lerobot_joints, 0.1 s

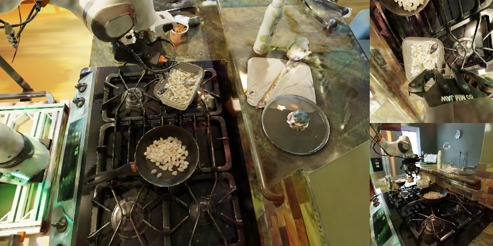R joints 11 1 15 -129 -11 136 -34, 502 221 143, 15 -7 -99, -91 38 -16, 33. Camera 559 -309 798, 3 46 -89, 100 -5 0
{"j1.pos": 11.0, "j2.pos": 0.6, "j3.pos": 15.1, "j4.pos": -129.4, "j5.pos": -11.2, "j6.pos": 136.2, "j7.pos": -34.4, "grip.pos": 38}

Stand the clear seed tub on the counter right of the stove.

{"j1.pos": 10.6, "j2.pos": 4.5, "j3.pos": 15.0, "j4.pos": -129.1, "j5.pos": -12.4, "j6.pos": 139.4, "j7.pos": -34.2, "grip.pos": 38}
